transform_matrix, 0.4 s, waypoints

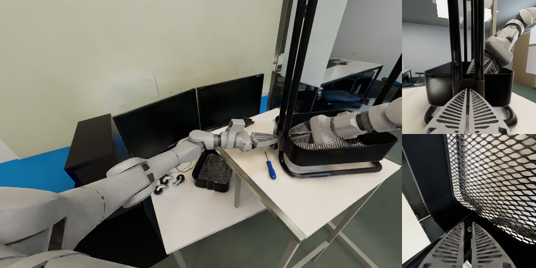R 647 -172 110, 49 61 -63, -70 -16 -69, 15. L 641 -127 105, 22 -97 -7, -98 -22 -1, 3. Base. Head 13 36. Camera 45 35 548, 79 22 -58, 20 -98 -9
right matrix: 0.520 -0.702 0.487 0.647 -0.780 -0.158 0.606 -0.172 -0.348 -0.695 -0.629 0.110; gripper: 0.015
left matrix: 0.011 -0.976 0.219 0.641 -0.072 -0.220 -0.973 -0.127 0.997 -0.005 -0.073 0.105; gripper: 0.003
base: 0.000 0.000 0.000
head: 0.222 0.633

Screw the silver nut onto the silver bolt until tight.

right matrix: 0.518 -0.705 0.484 0.646 -0.780 -0.158 0.605 -0.173 -0.350 -0.691 -0.633 0.108; gripper: 0.016
left matrix: 0.016 -0.975 0.220 0.641 -0.068 -0.221 -0.973 -0.127 0.998 0.000 -0.070 0.105; gripper: 0.004
head: 0.224 0.634
